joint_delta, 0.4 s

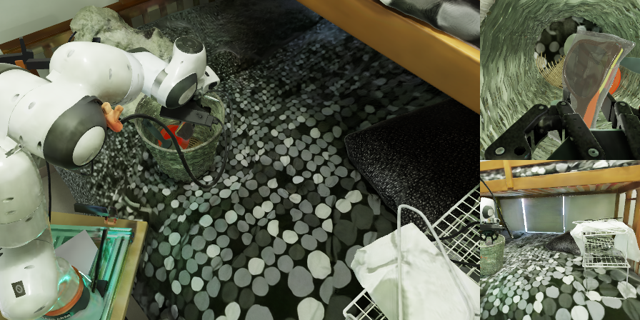R joints 30 14 37 -122 3 139 -24, 553 -214 244, 16 15 -98, 5 99 16, 38. Camera -289 -461 1134, 62 6 -78, 9 -100 0

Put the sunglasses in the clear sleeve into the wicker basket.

R518532485498455529528463
